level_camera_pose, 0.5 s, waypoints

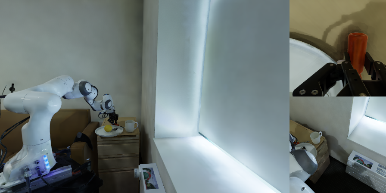R -319 506 1474, 18 96 21, 59 -28 76, 29. Camera 496, 0 14 99, 100 0 0
R420627618518596521559472576029

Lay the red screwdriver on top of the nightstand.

R421628621518595524559470575000
